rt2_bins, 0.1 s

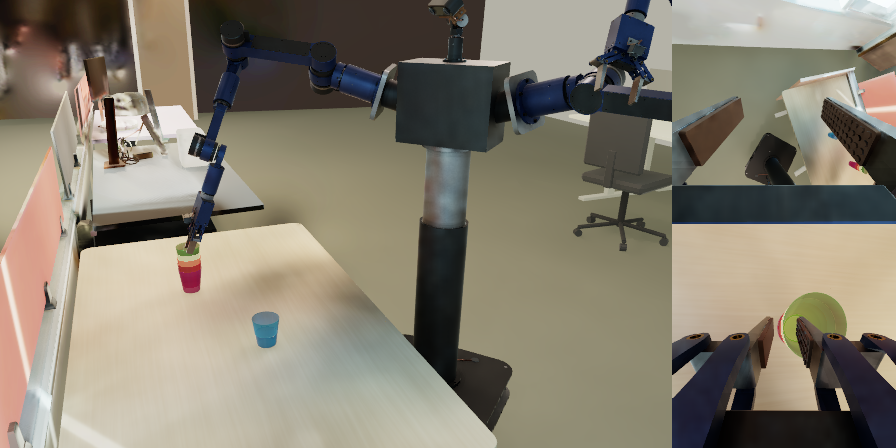R 426 -682 171, 18 -32 -93, -64 -76 14, 24. L 287 481 712, 57 -2 -82, 47 -81 34, 75. Base. Head -47 46. Camera 1716 607 893, -81 -47 -34, -50 87 0

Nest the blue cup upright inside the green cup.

0 129 131 137 129 128 131 168 128 128 128 128 128 128 0 128 128 128 128 128
